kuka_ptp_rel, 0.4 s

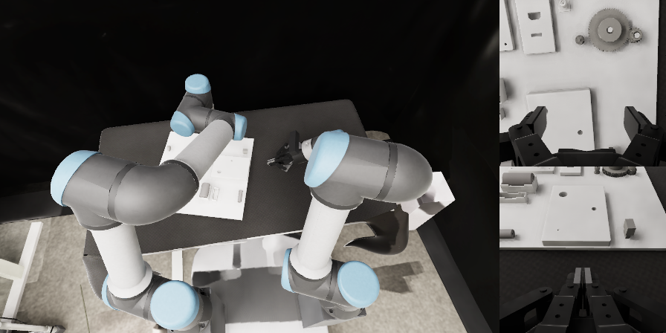R joints -200 -72 130 -138 -39 -103, 501 -91 71, 17 76 -62, 98 -21 0, 1. L joints -203 -70 98 -118 -90 -95, 591 147 136, -1 0 -100, 95 -31 -1, 72. Camera -118 43 1085, 51 -3 -86, -10 -99 -2

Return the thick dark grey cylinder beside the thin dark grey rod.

R: PTP_REL {A1 -0.70, A2 -0.60, A3 0.95, A4 0.33, A5 0.00, A6 -0.94}
R: GRIP(0.0)
L: GRIP(72.4)
